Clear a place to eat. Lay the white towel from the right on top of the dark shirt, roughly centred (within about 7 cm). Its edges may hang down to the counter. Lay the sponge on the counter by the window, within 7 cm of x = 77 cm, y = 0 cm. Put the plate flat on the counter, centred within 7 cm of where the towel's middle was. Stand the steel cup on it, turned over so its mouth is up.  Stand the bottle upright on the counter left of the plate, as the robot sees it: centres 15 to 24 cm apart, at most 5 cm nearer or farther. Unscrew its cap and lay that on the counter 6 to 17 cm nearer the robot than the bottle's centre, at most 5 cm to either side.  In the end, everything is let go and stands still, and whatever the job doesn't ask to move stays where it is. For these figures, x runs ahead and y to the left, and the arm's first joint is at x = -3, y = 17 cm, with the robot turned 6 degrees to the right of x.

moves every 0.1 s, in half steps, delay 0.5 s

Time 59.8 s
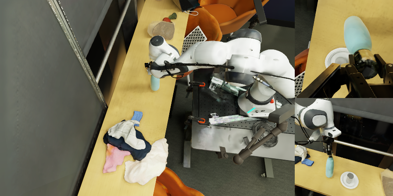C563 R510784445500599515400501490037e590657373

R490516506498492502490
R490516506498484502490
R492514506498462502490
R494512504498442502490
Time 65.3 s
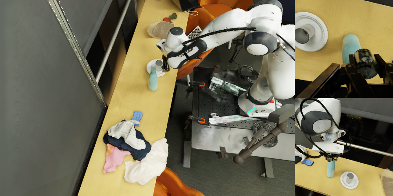C563 R526781444487599503493502400037e606640394

R480666508506584504490
R474676510506576506490
R474686510508570506490
R476680514508554506490
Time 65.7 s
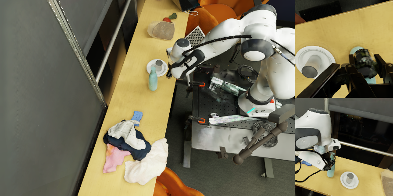C563 R535794440488599507451500413037e601644390

R478672518506540504490
R480642522506526506490
R480614524504518506490
R482582524504512506490
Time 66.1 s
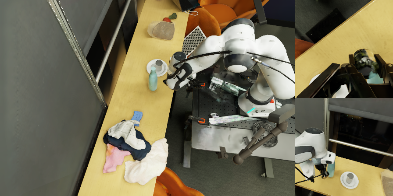C563 R535814437492599511421500439037e588659388

R482560520502508506490
R484542516502506506490
R488530514502504506490
R492524512504504506518
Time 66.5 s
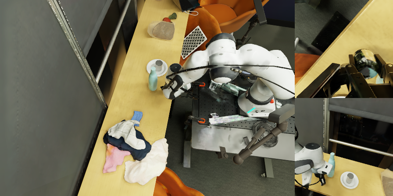C563 R535835436495599514411502454037e579677387

R494520512504504506518
R496520512504504504518
R498520512502504504512
R500520510
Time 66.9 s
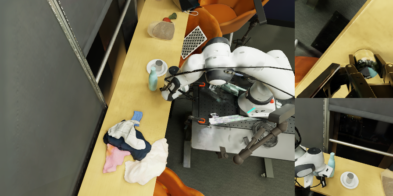C563 R533842438495599514410502456037e577683389

R500516508
R498510506
R498502502
R496496498
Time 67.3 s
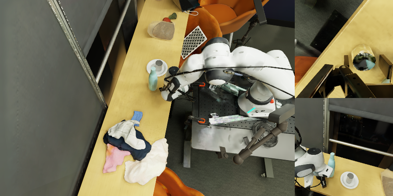C563 R533842438494599514410501457054e576684390

R498494496
R500494496
R502496498
R504496498
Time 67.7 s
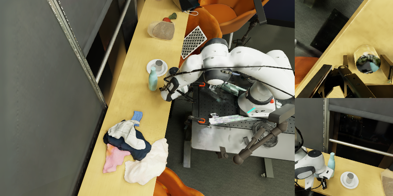C563 R533845439493599515409500458055e576687391

R504496498
R504496498
R504496498
R504496498
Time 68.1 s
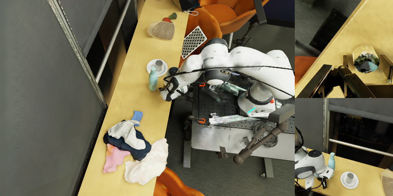C563 R532845439493599515409500458055e576687391

R504496498
R504496498
R504496498
R502496498
R502494498
R500496498
R500496498
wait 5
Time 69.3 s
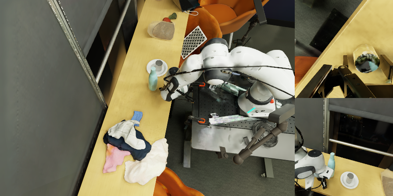C563 R533845439493599515409500458055e576687391

R502486500
R502472496
R498436484502494500500
R496406472504488500500
R475410444508466498500
R459426423510446496500
R442456407514428496500
R434480405516418496500
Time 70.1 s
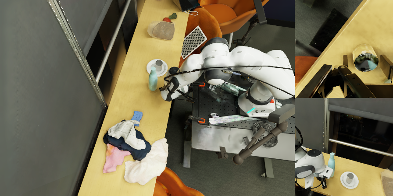C563 R533843439493599515409500458055e576685390

R428494413518410500500
R423500421518408504500
R417502427514406508500
R413502432510404508500
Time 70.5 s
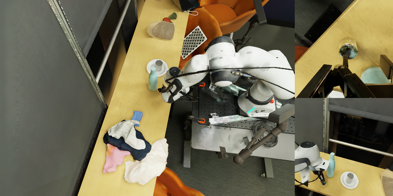C563 R527831431489598518418501443055e579677383

R409502440506404510532
R405498446502402512532
R405496452498402512530
R407494454496402512520
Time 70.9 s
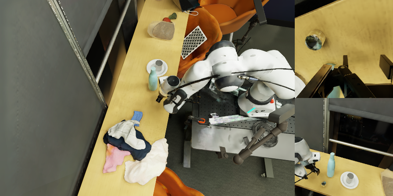C563 R517829416481596519450507414055e580675377

R407494460494400510510
R411498460492400506500
R415502463490398502500
R415502469488398500500
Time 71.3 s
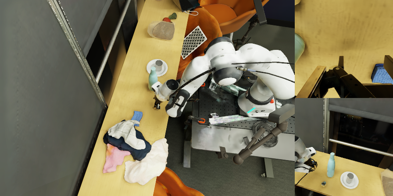C563 R506828404471595510497509400072e579675385

R420504479488406498500
R424508487488412496500
R436514493490434496500
R448522497492452498500e486578518
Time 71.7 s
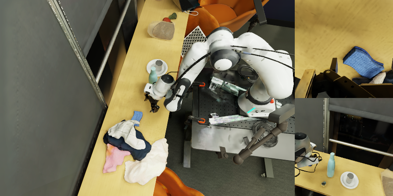C563 R495824396467594491547507412088e581676402

R464528501496472500500e486562506
R476530502498486500500
R484528502
R488526504
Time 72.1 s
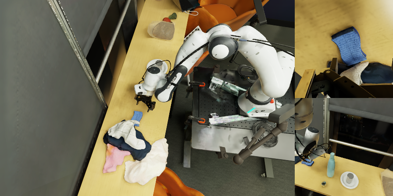C563 R486820391479594472583501444088e584681416

R490522506
R492522506
R492518506
R494514506
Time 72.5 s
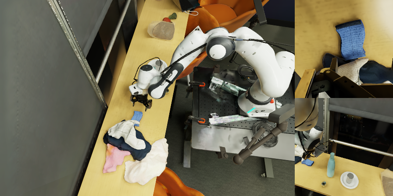C563 R482820391484593467591501458088e583686418

R496508504
hold
hold
R502496500
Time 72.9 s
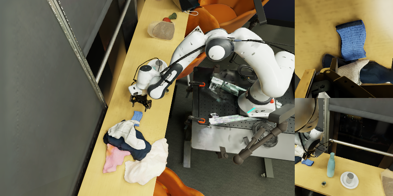C563 R481821391485593466591500459088e583688418

R502496500
R504498500
R504498500
R504498500
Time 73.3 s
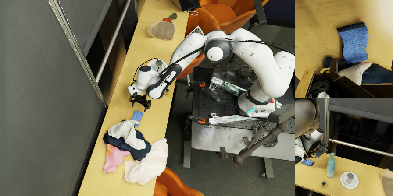C563 R481823391485593466591500458088e582691418

R504498500
R504498500
R504498500
R502508504500498498500
R500518506500494498500
R494550512500486500500
R484580520500480502500
R478606512500480502500
R474620502498484504500
R472610490500488504500
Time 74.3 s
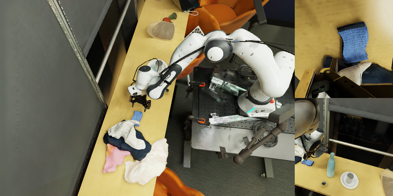C563 R481823391485593466591500459088e582692418

R472592486500492504500
R474566488500494504500
R476546494502496504500
R480528502
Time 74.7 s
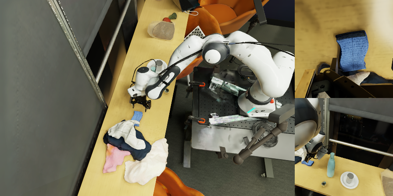C563 R482831392490593465594498466088e581698418

R484520508
R488514510
R492512510
R494512508
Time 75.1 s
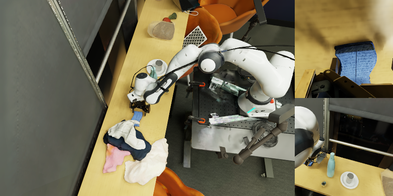C563 R480843389490593464595498469088e580711415

R496512506
R496512504
R496510502
R498504500
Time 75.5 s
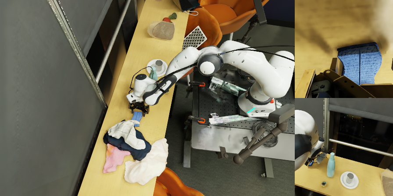C563 R478845389490593464595498469088e579714413

hold
hold
hold
hold
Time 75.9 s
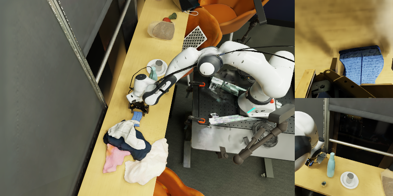C563 R478846390490593465595499470088e579715413

hold
hold
R502498498498500500462
R502498498498500500462
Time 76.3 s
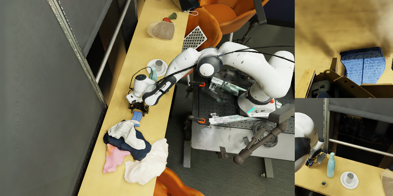C563 R478846390489593465596500470088e579716412

R502498498498500500465
R502498498498502500476
R502498498498500500486
R502498500500500500494
R502498500500500500495
R502498500500500500495
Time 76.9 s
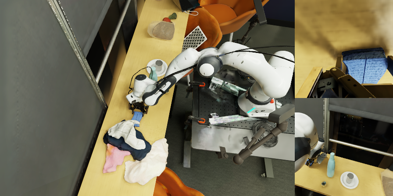C563 R478846390489593465596500470069e579716412

hold
hold
hold
hold
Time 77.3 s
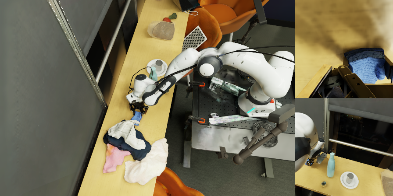C563 R478846390489593465595500470055e579716412

R498498502500508500490
R496496504500514500490
R486494512500534500490
R478492520502552500490
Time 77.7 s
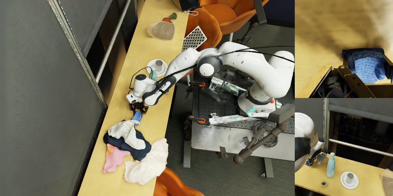C563 R478846390489593465595500470055e579716412

R474492526502568500490
R473490528504576500490
R470488527504582500490
R468486525504582500490
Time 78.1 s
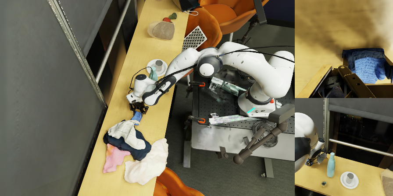C563 R477846390489593465595499467055e579715413

R471486529504582500490
R473486532504582500490
R477486542504584500490
R479488548504584500490
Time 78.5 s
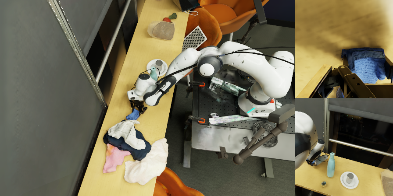C563 R474846394478592469580499440055e579714412

R483490554502582502490
R485490558502582502490
R489494566502580502490
R491496572502580502490
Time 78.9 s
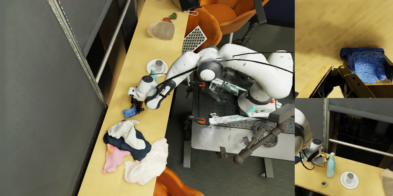C563 R470845399469593481549499413055e577711406

R493498578502578504490
R493500582502578506490
R495506582502572506490
R499516578502568504490
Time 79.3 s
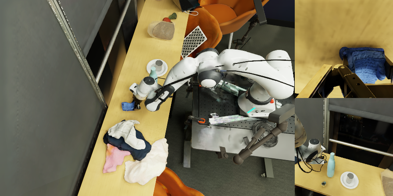C563 R469845409465594495510499401055e575710398

R497522554500552502490
R491522532500538502490
R484522504500520504490
R480520486498510502490
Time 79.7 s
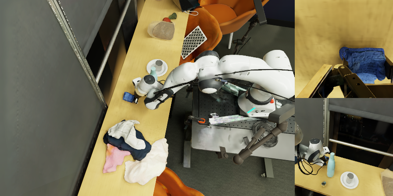C563 R471843424466594511470500405055e574710392

R480518476498502502528
R480516474498500502528
R482516474500500502527
R482516474500500502518
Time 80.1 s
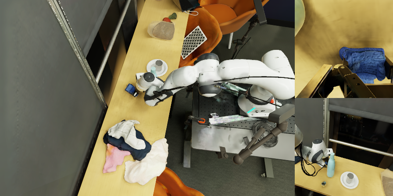C563 R473844437470593521445501416055e574713390

R482514476500498502509
R484508482
R488502492
R494498502
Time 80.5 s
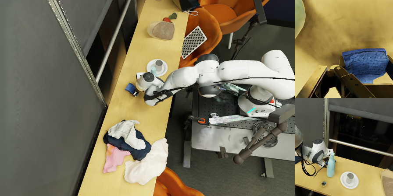C563 R473844438471593521443501418070e574714390

R498494506
R500496504
R502496502
hold
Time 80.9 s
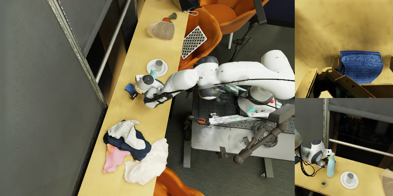C563 R472846434470593521443500418083e574717388

hold
hold
hold
hold
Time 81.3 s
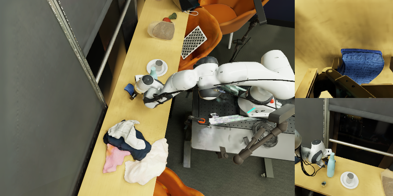C563 R471846435469593521443500418083e575718388

hold
hold
R502498498
R502498498
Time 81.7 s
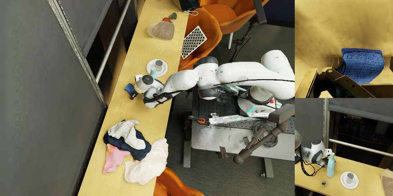C563 R471846435469593521443500418083e575718389

hold
hold
hold
hold
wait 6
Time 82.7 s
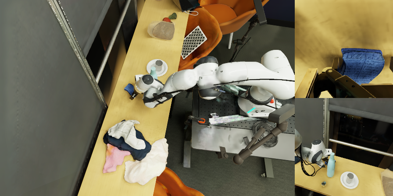C563 R471846435469593521443500418083e575718389

hold
R502488498
R504476496
R510438492
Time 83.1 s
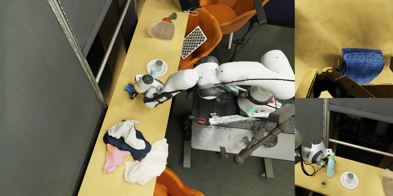C563 R471846435470593521443500418083e574717389

R516404488
R524378484
R530364479
R532386479
R534412483
R528448492
R522476500
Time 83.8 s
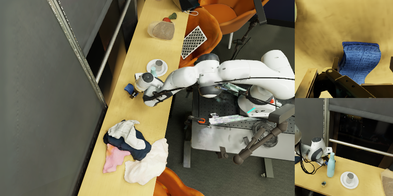C563 R471839435470593520444500417083e574709388

R512492506
R504498510504502504500
R498498510504502504500
R494494510504502506500
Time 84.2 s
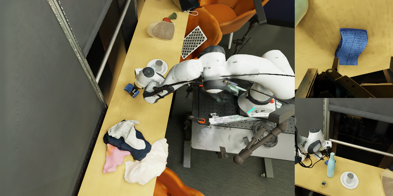C563 R473823431470594519444499417083e574693385

R494494508504502506500
R494496506
R498498504
R498500504
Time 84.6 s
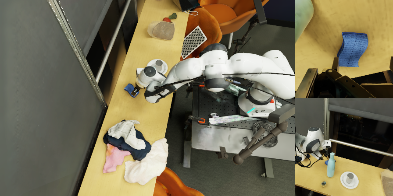C563 R476821431472594519444500417083e575689384

hold
hold
hold
hold
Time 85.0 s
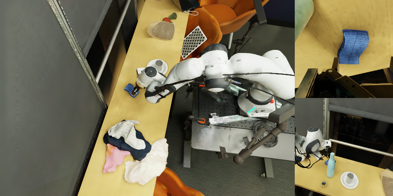C563 R476821431470593520444500417083e575689384

hold
hold
hold
hold
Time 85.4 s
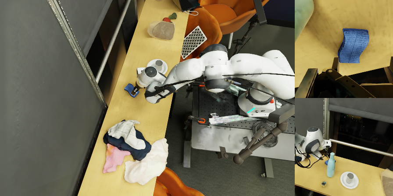C563 R476820432470593521443500418083e575689383

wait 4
R496500500
R496500500
R496500500
R496500500
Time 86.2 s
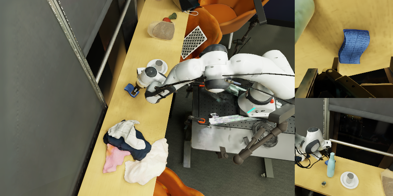C563 R476821432470593521443500418083e575689383

hold
hold
hold
hold
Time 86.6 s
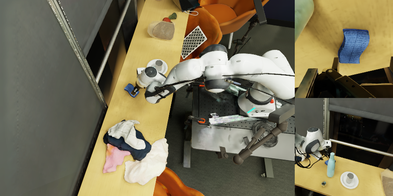C563 R476821432470593521443500418083e575689383

done
